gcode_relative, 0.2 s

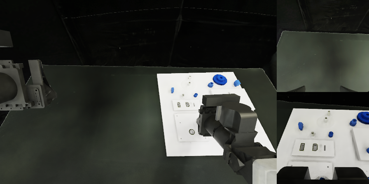R 337 -237 34, 78 2 -63, 4 -100 1, 9. L 330 253 234, 75 0 -67, 1 -100 1, 73. Camera 136 -12 539, 56 1 -83, 0 -100 -2

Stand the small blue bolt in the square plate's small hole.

T1 G91 G1 X0.0 Y0.0 Z0.0 A0.0 B0.0 C0.0 S0.0
